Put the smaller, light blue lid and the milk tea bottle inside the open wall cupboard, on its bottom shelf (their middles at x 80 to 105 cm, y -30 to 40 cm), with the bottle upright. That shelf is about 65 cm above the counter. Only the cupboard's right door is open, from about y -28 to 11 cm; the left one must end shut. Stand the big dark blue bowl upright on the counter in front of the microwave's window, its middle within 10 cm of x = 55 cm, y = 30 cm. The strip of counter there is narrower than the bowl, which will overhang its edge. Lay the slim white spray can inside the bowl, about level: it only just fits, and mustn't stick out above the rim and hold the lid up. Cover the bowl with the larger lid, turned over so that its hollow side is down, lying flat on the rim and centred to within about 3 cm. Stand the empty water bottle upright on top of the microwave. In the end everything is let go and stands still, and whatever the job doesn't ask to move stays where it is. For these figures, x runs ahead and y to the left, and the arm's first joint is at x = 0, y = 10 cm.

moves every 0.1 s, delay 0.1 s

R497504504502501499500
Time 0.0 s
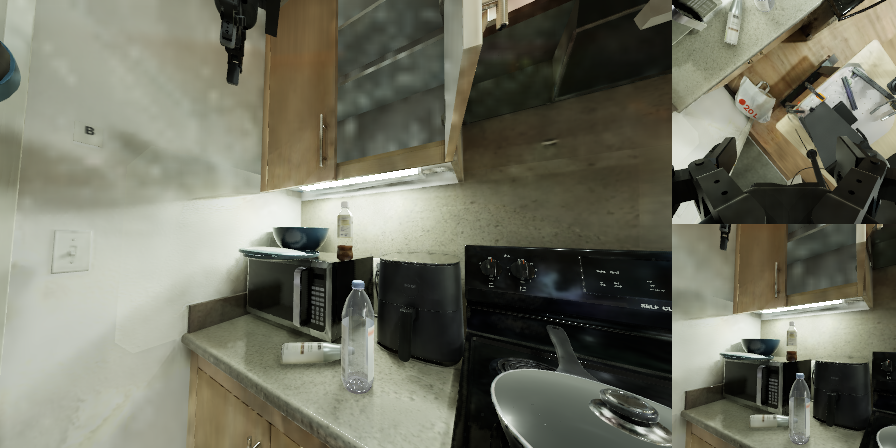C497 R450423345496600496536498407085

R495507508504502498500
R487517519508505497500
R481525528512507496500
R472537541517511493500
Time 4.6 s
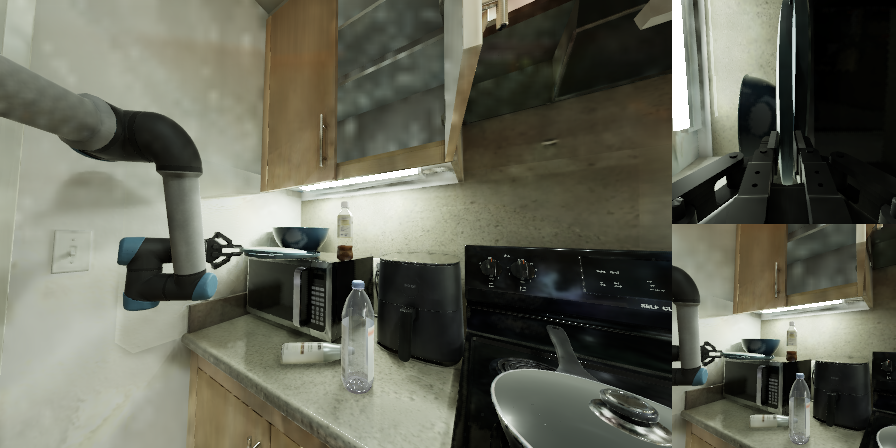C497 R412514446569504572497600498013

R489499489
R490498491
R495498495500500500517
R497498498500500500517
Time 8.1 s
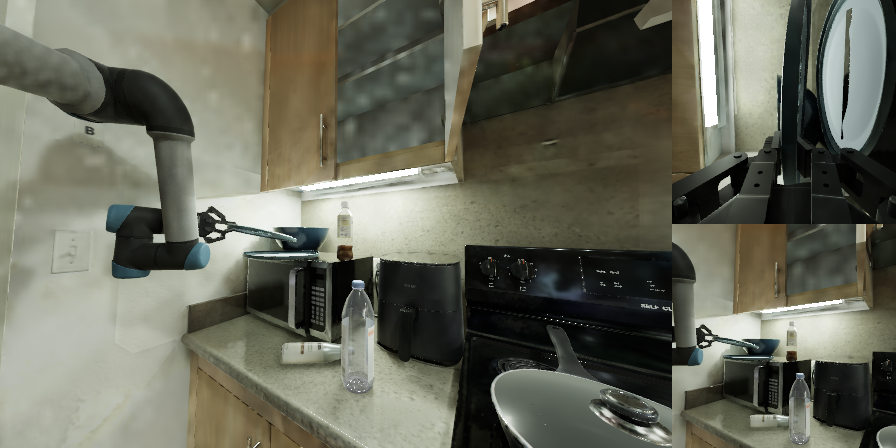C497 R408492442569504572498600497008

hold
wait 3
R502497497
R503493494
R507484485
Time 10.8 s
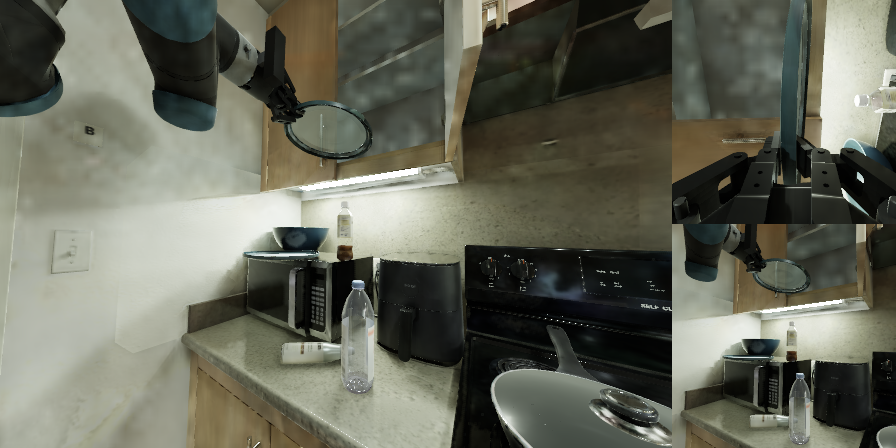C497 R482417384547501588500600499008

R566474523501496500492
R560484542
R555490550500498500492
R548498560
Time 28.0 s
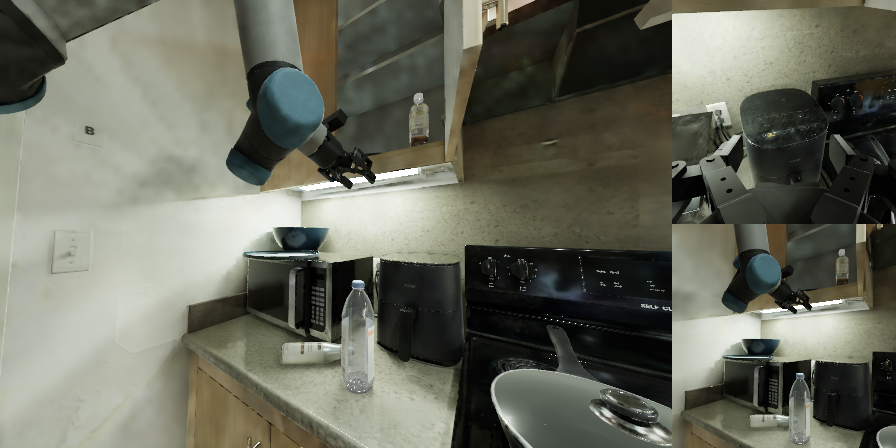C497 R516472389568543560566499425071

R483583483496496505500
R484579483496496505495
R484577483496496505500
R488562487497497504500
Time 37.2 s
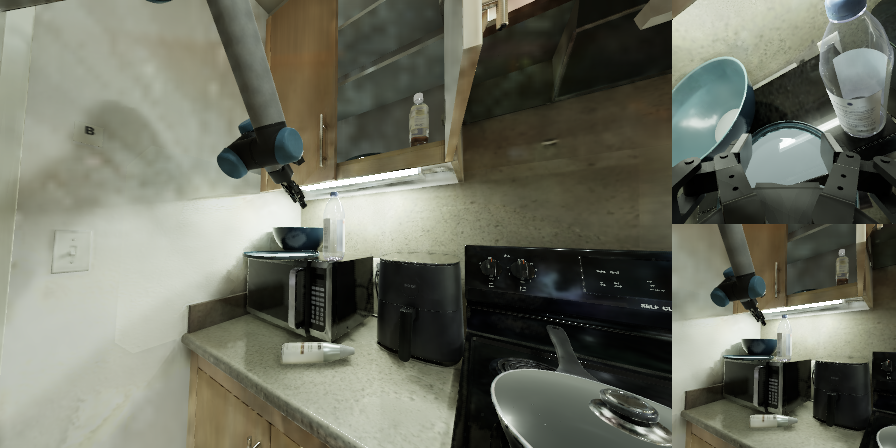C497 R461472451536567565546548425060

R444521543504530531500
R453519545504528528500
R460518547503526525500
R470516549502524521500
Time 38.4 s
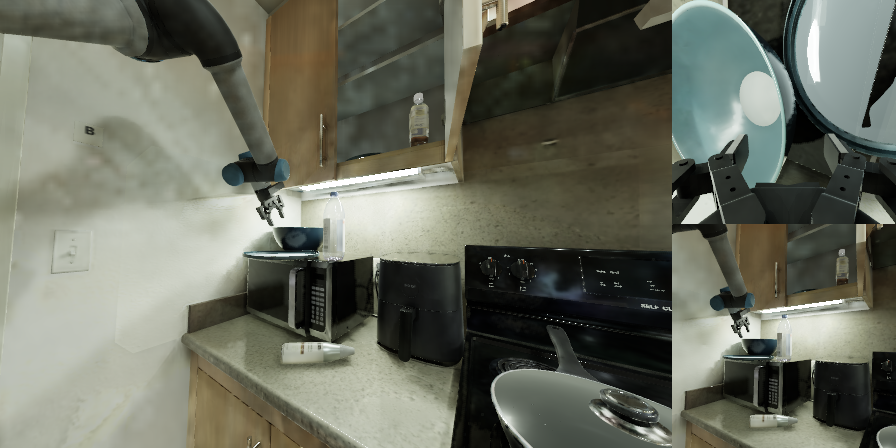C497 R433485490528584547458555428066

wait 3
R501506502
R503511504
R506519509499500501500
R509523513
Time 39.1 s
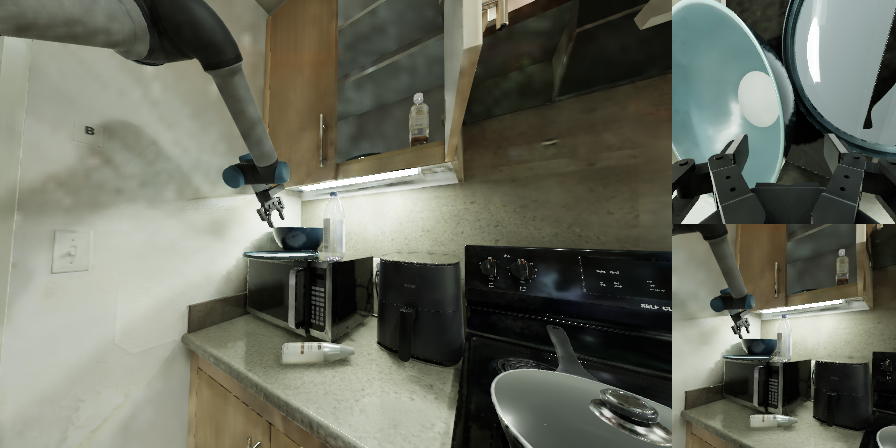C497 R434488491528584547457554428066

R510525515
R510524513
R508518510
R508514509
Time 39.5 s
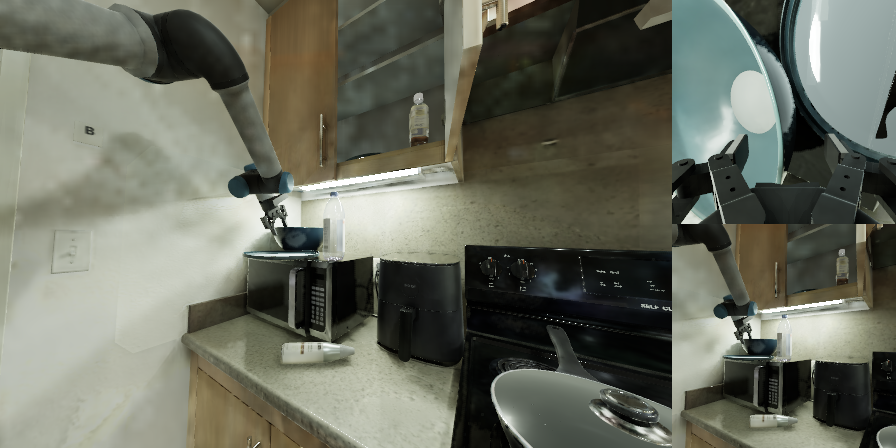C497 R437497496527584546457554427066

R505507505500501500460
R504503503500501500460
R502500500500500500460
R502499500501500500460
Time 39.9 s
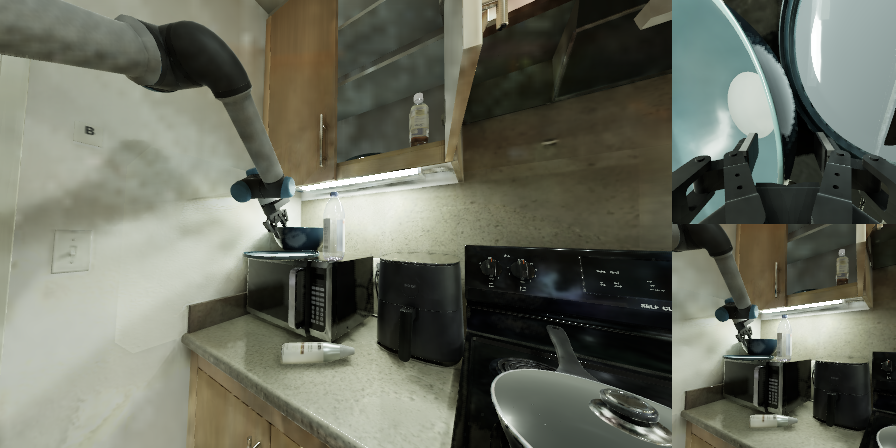C497 R437499498527584546457554428034

R502500500500500500466
R502499500500500500473
R502494500500500500474
R501489500501500500474
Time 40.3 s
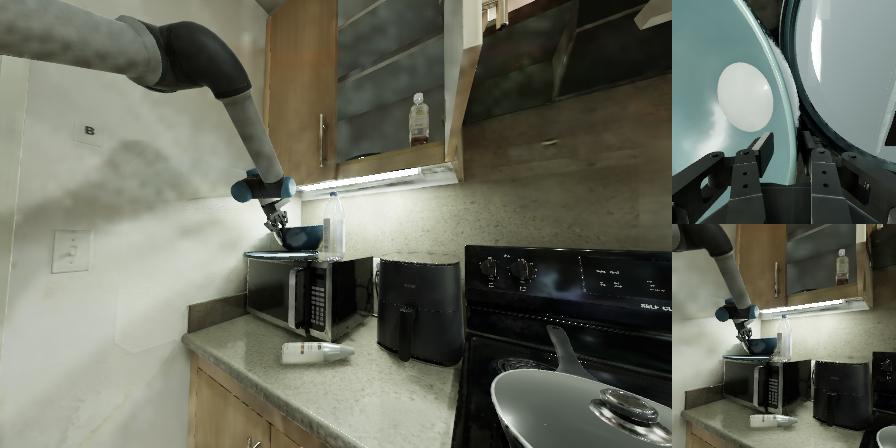C497 R438499497527585546457553427027

R501478500
R500471499
R494470490
R489474481
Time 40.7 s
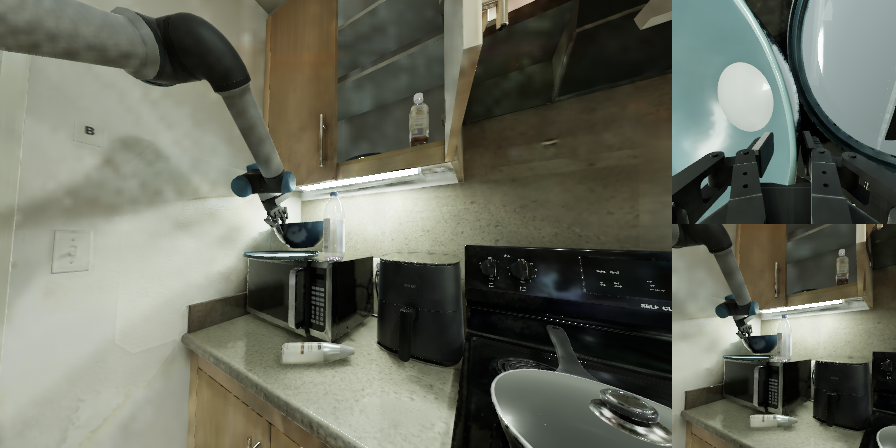C497 R437492497527584546457554428027

R483480472
R482484470
R484489476
R488490484
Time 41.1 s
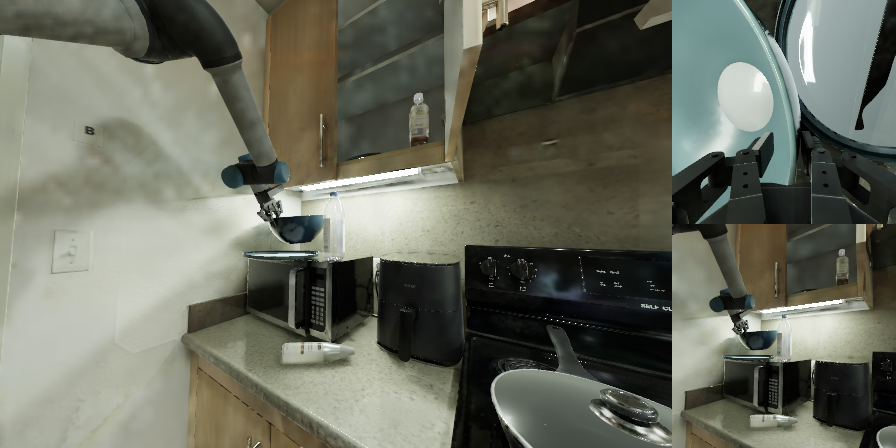C497 R432488486527585546457553427027

R494492494
R497494497
R499495500
R499495500
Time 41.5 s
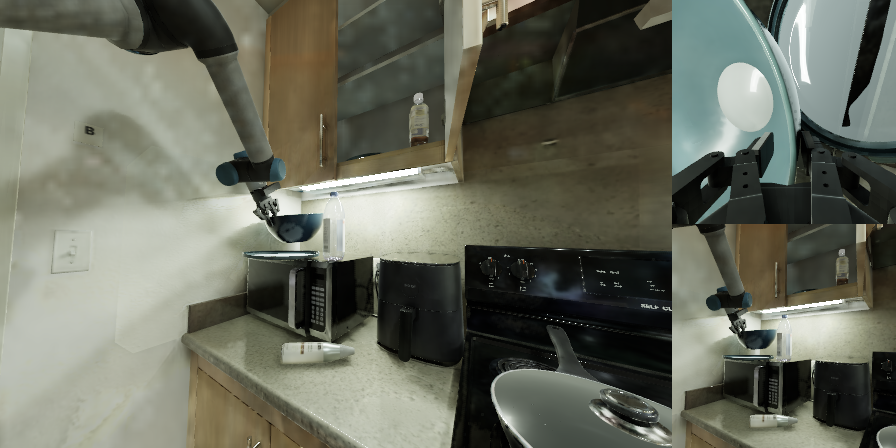C497 R431487484527585546457553427027

R499495501
R499495501
R499496501
R499497500
hold
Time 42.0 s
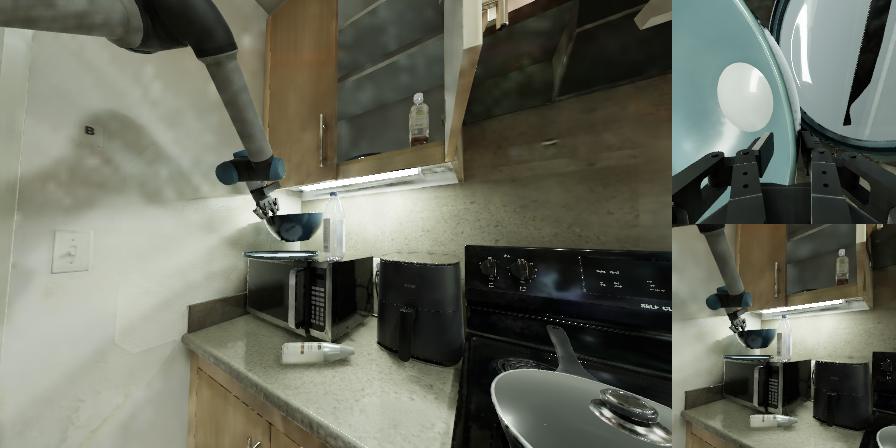C497 R430486485527584547457554428027

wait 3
R499499496
R499498492499499500490
R497497480498497501490
R496496471498495501490
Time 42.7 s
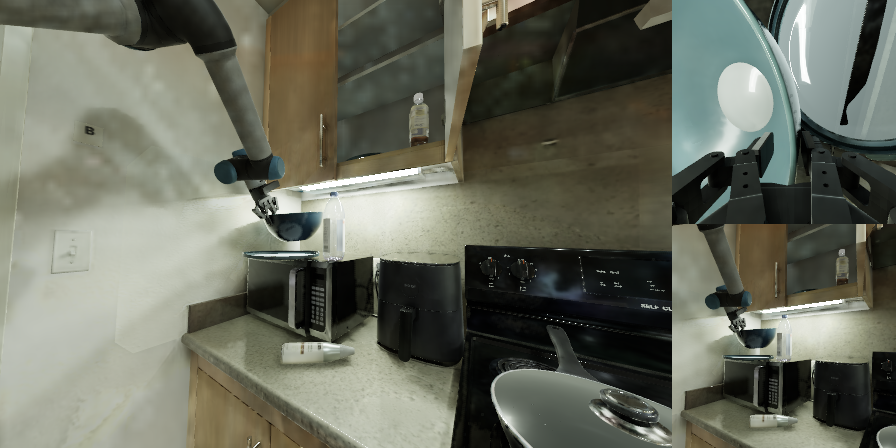C497 R430485482527585546458553427027

R494493455497494502490
R493492447497493503490
R494491439496490503490
R495492437496488503490
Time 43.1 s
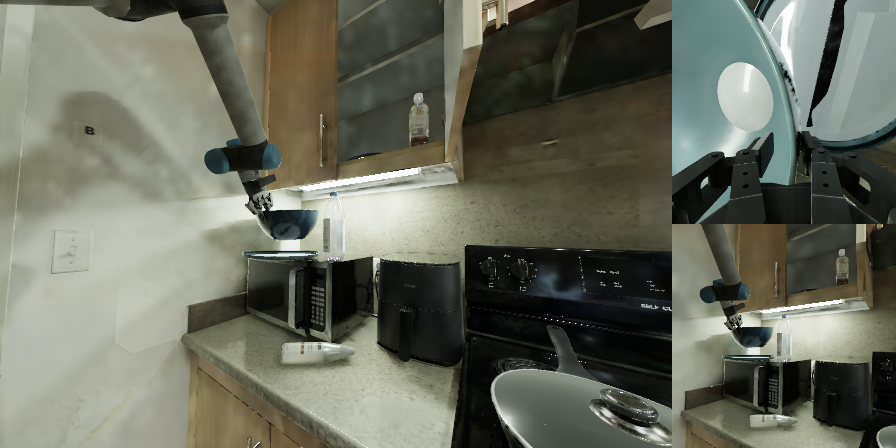C497 R427482464520587545463549421027

R498494433496484502490
R500496432497481502490
R505499428498475501490
R508501427499472501490
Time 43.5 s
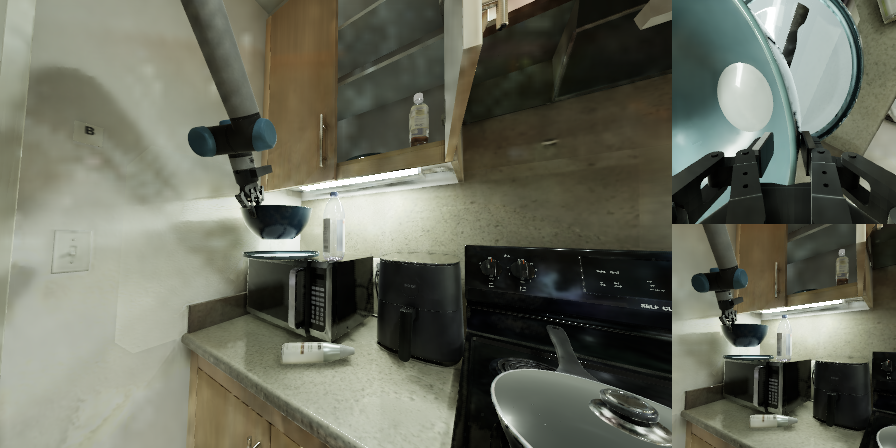C497 R426481440507589544481545413026

R511503426500469501490
R512504428500468501490
R511509430500467500490
R509513432500467500490
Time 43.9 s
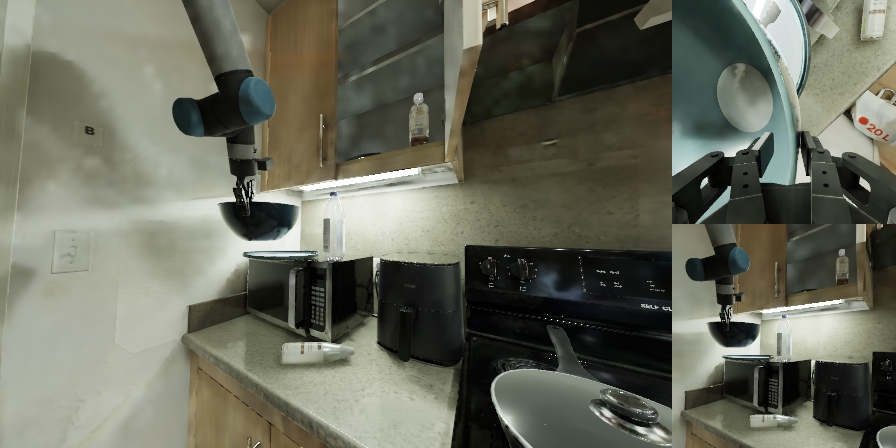C497 R430482413489589543516545412026

R506520435500467500490
R505524438500468500490
R502531440500468500490
R501536442500467501490
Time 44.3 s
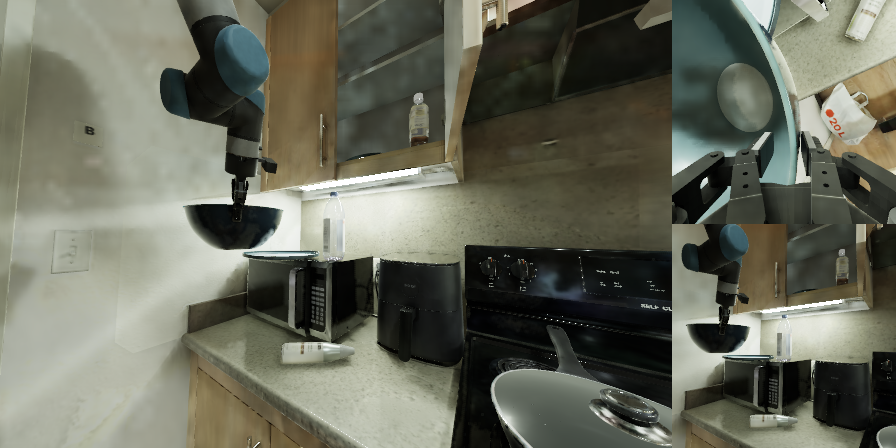C497 R432490391473590535550544426026

R499548448500470501490
R499559454500473501490
R497570470500483501490
R497575482499490501490
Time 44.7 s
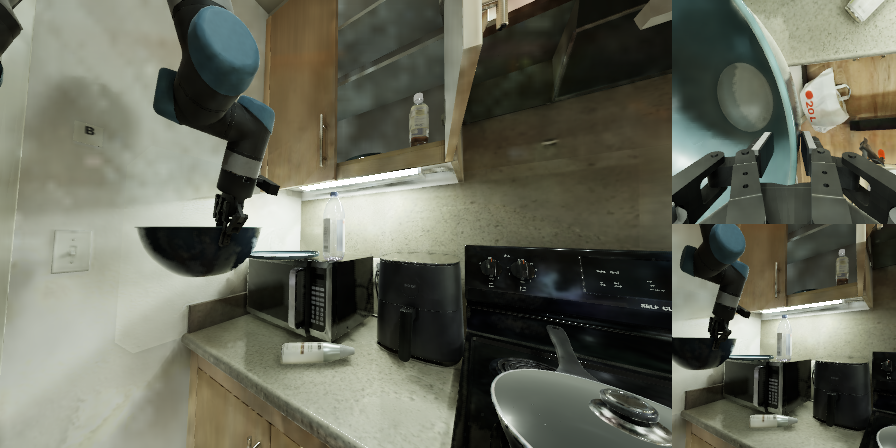C497 R432509374463589525572545447027

R497578494
R497578496
R499577503
R500576507
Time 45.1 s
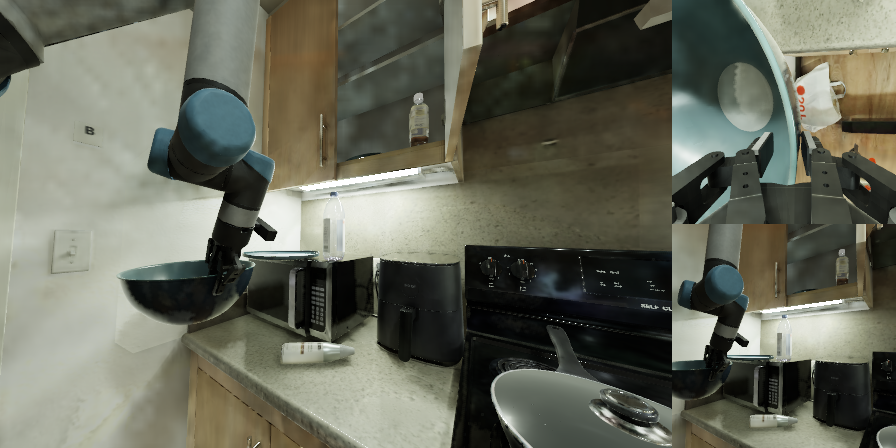C497 R431536373462590523574544449027

R505564519
R508554526
R512537538
R514530542
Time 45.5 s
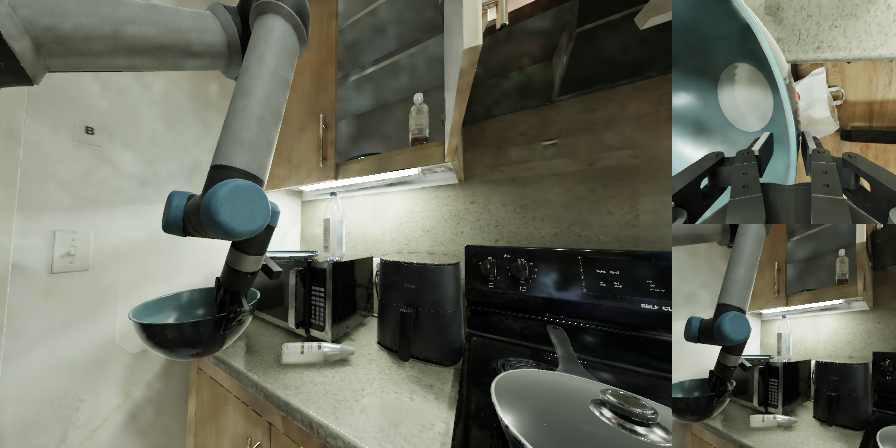C497 R435556382462590523574544449027

R516519546
R516515546
R514511541
R511511535
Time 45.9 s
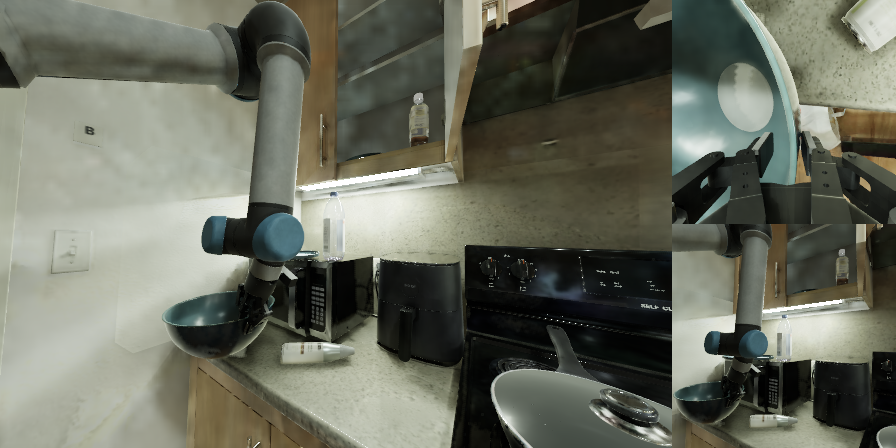C497 R441561399462590523574544449027

R507513522
R503515515
R500515506
R499514504
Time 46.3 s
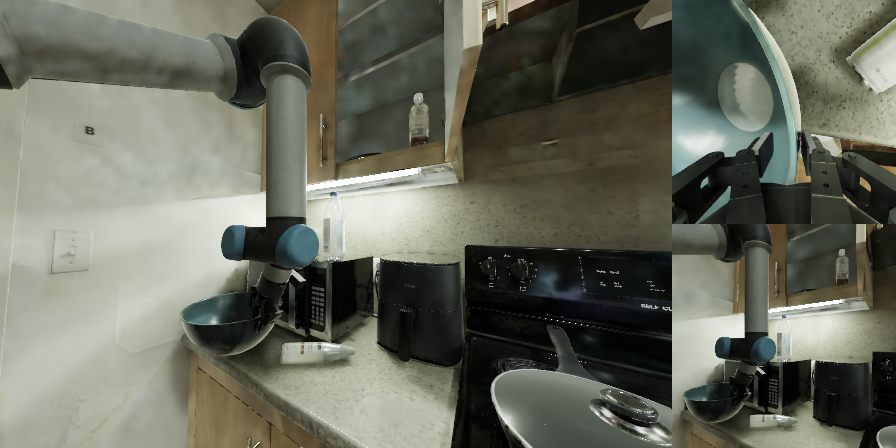C497 R444565406462590523574544449027

R498510500500500501530
R498506499500500501530
R498503498500500501530
R498503498499500501522
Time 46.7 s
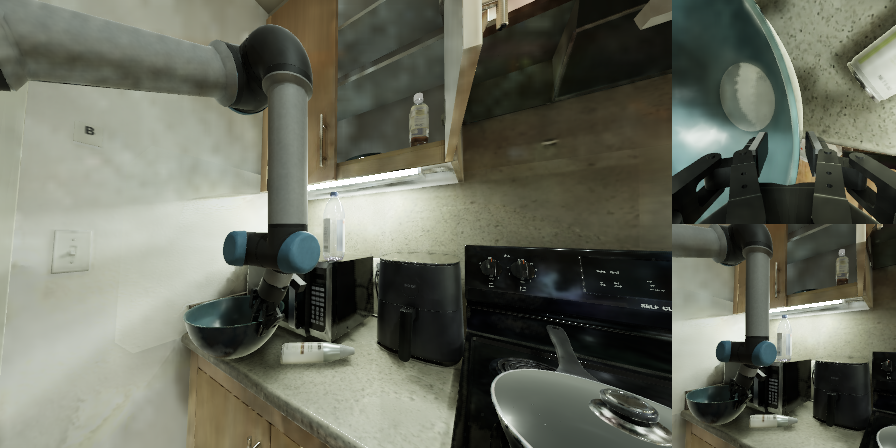C497 R444567407462590524574545449047

R498503498499500501509
R498503498
R499502498
R499502499
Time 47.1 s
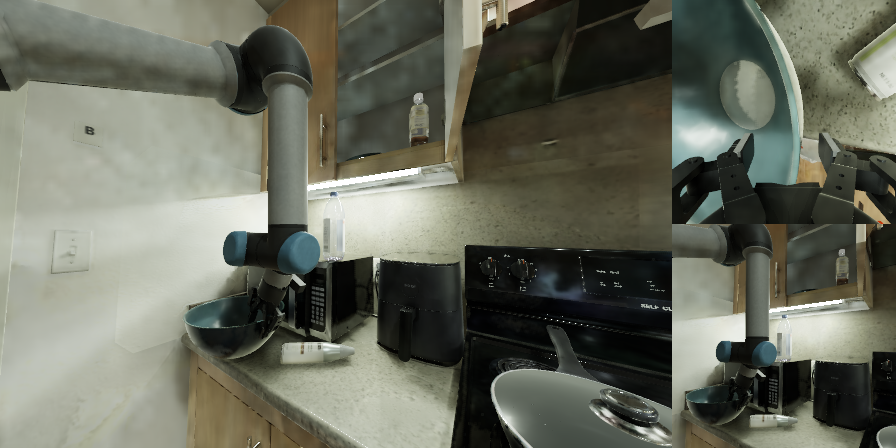C497 R444567407462589523573545449056

hold
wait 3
R502495498
R504490497
R510476494
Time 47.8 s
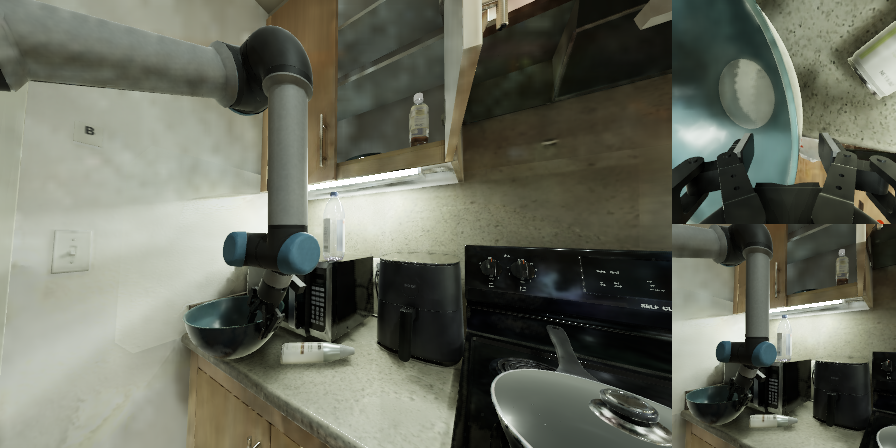C497 R444566406461589523573545448056

R515466492
R522459491500505496500
R525459492499509493500
R526473498497519486500
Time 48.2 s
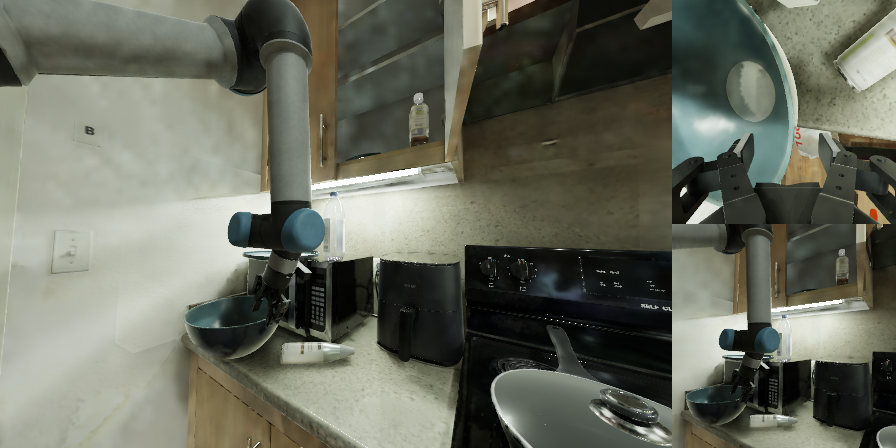C497 R450554403466591524572542445056

R525487503496525482500
R523498507496530479505
R522499506495530479505
R522499506495530479507
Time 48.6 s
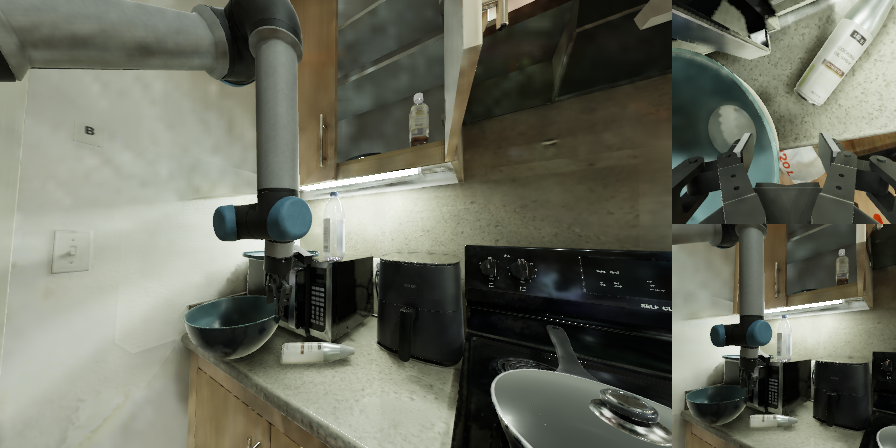C497 R459551405496597526557523421061

R521500505495530479500
R522500506495530478500
R522500506495530478500
R526514508496526481500
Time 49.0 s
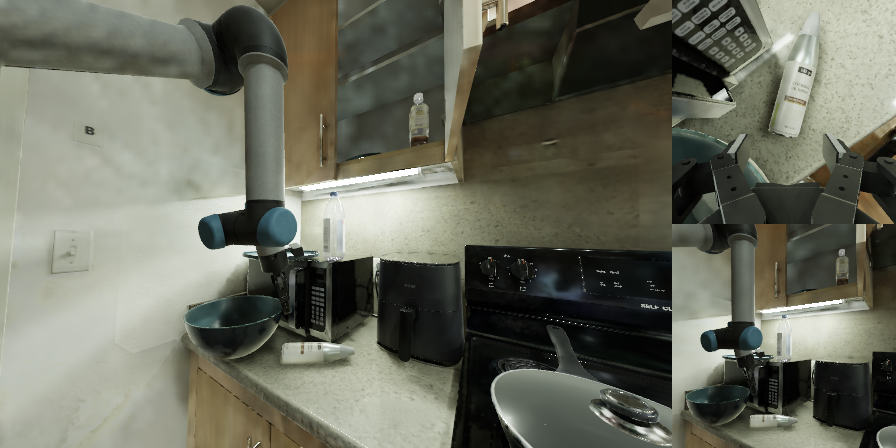C497 R467551407531594513527505404063

R528528509497522485500
R526540509498513491500
R521541507499506496500
R514531505
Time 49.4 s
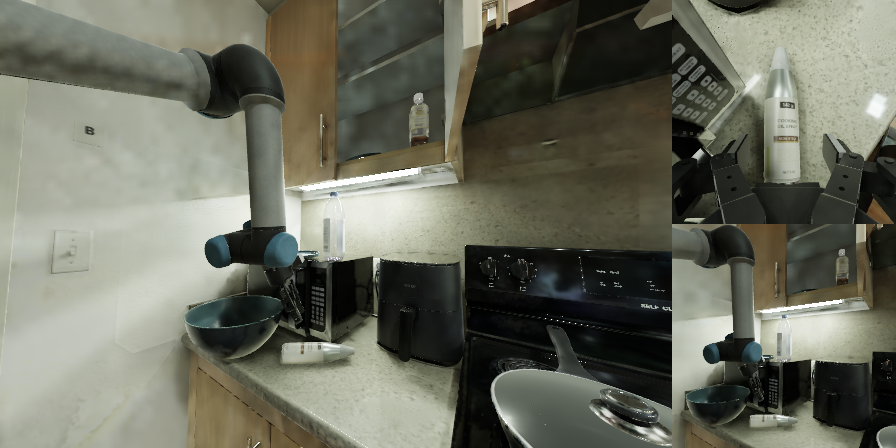C497 R476563409545589503508500400063

R510522503
R505508502
R502504501
hold
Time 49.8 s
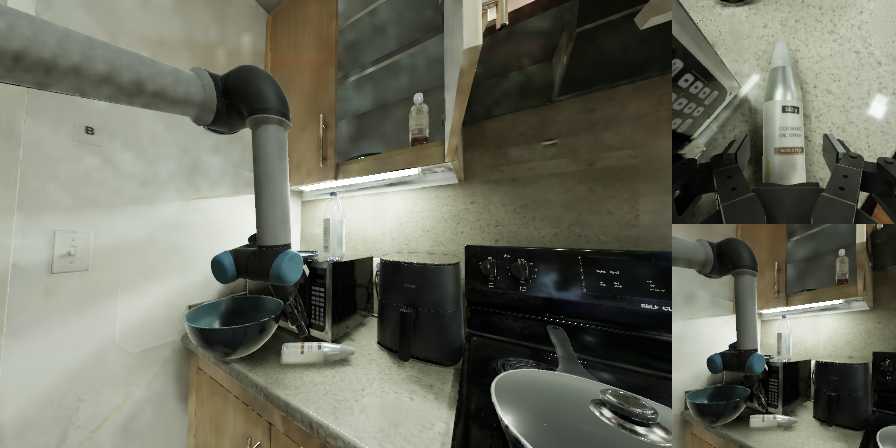C497 R479569410545589503508500400063

hold
R503503501
R505508501
R511519501
R515526502
R517529502
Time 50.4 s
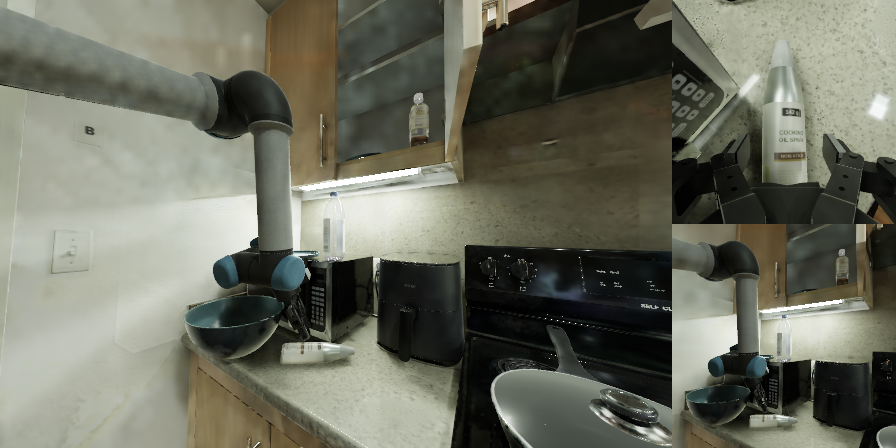C497 R482574411545589503508500400063

R515527502500499500500
R513525501
R513524501
R511519501
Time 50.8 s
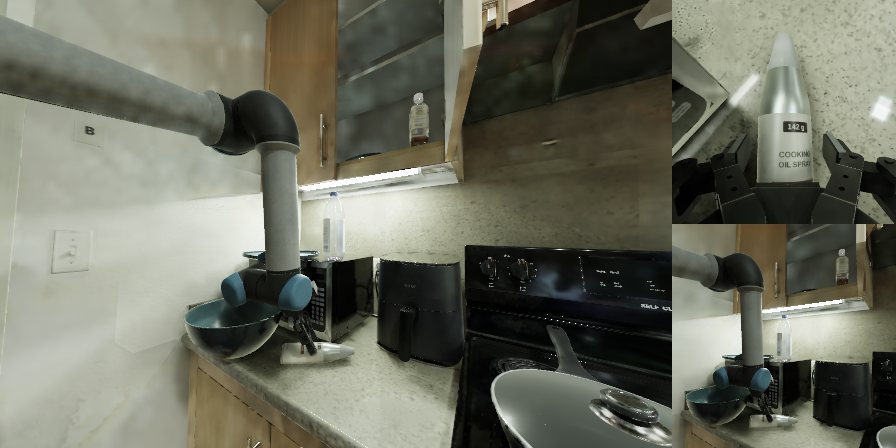C497 R486583411545589504509500400063

R509515500
R505507500500500499460
R502503500500500499460
R501500500500500500460
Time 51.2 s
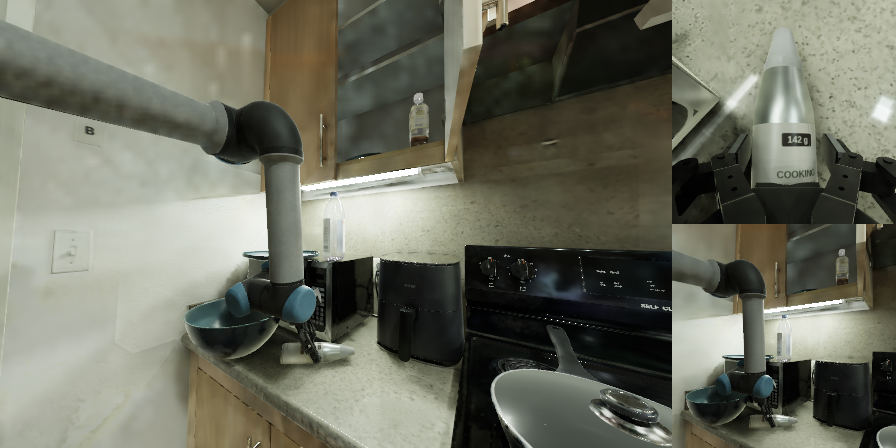C497 R489587411545589504509500400050

R500500500500500500460
R500500500500500500460
R500500500500500500460
R498495500
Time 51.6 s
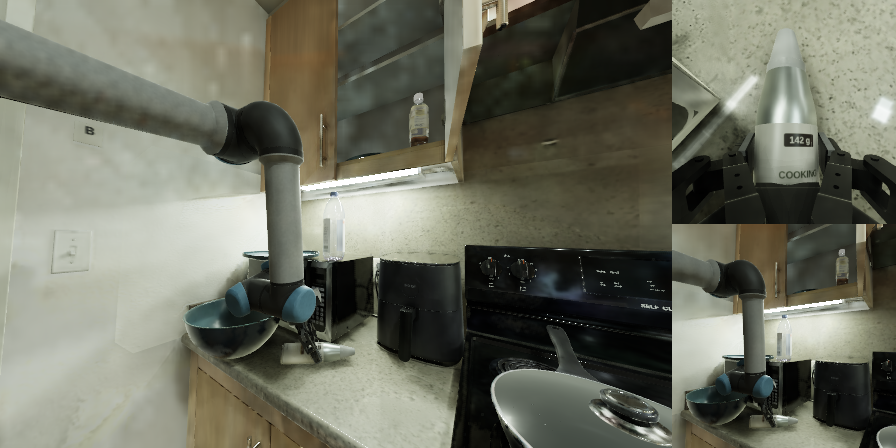C497 R489587411545589504509500400050

R497489500
R493476500
R491466500
R491467500
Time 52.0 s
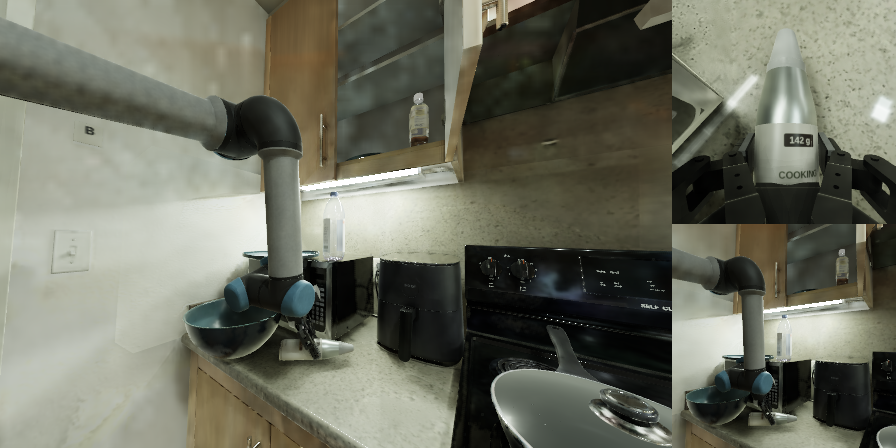C497 R486581411545589503509499400050

R494475501
R497487502
R499493502
R500497501
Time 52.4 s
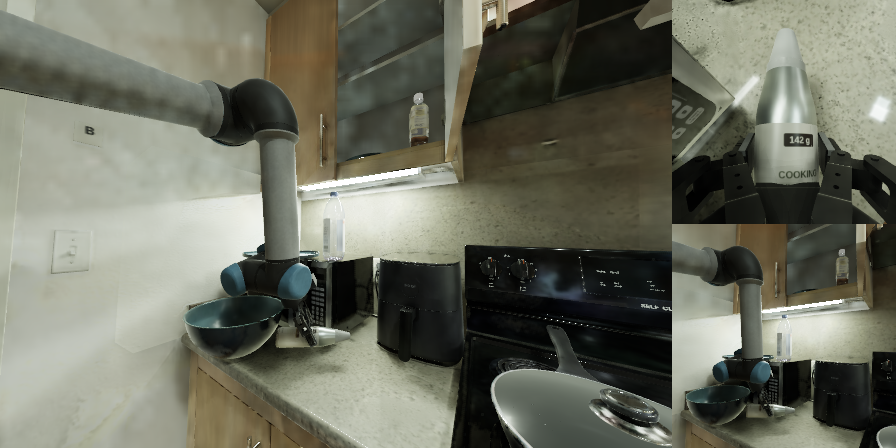C497 R485576411545589504509499400050

R500497501
R500497501
R500497501
R500498501
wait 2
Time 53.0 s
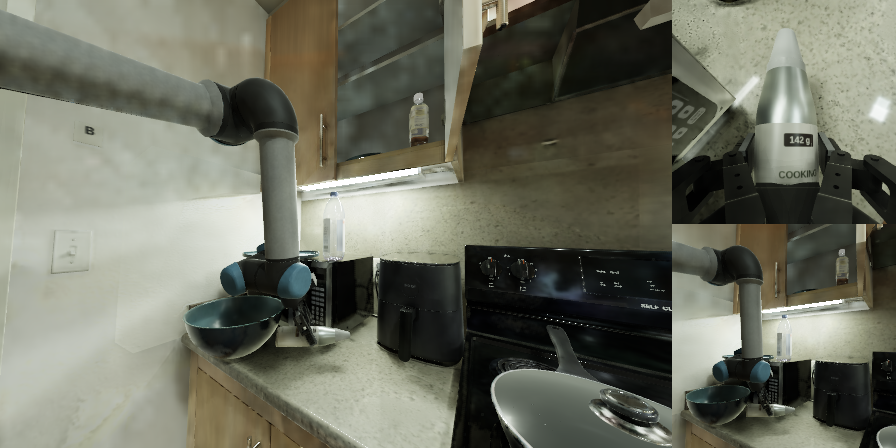C497 R485575411545589504509500400050

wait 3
R499496496
R497493492
R493484480
R490479471
R487470460
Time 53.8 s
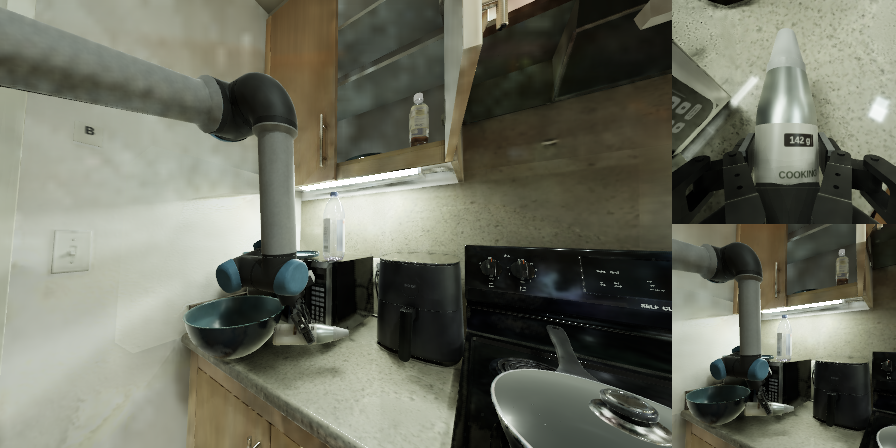C497 R482570405545589504509500400050

R485467455
R483463452
R482463452
R471462471500492500490
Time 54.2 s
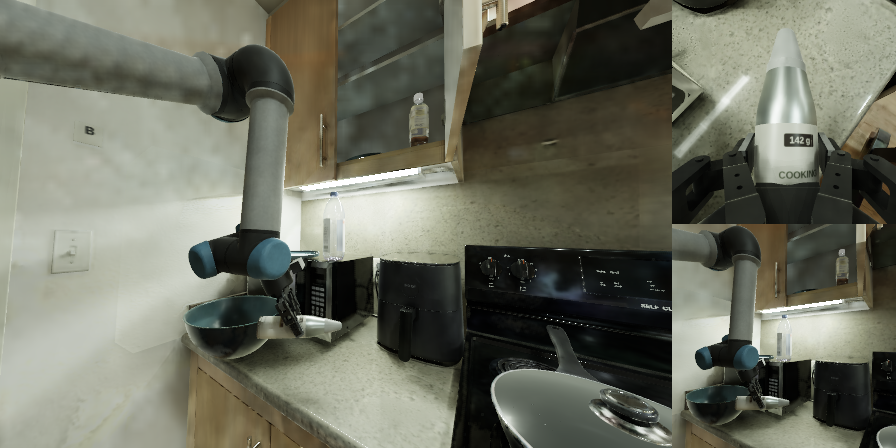C497 R476558389545589504509500400050

R460462489500485500490
R448469517500477500490
R444476531500475500490
R441488544500476500490
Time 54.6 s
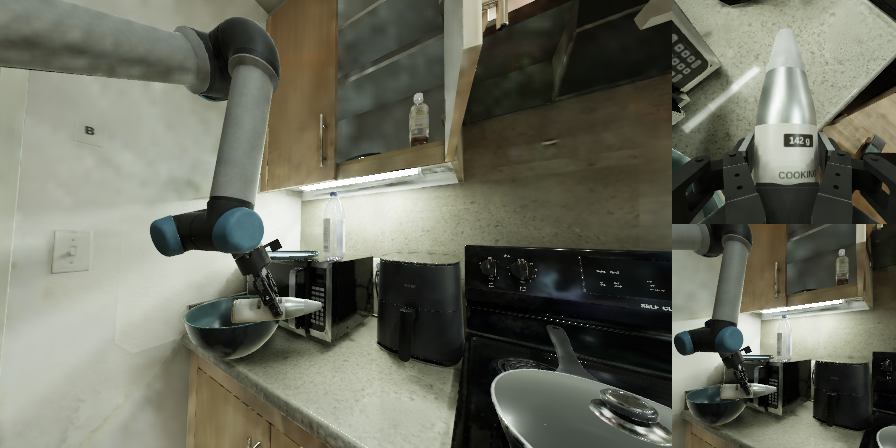C497 R460546391543589514532500405050

R441494545500478500490
R442502547500481500490
R443505548500482500490
R445507548500483500490
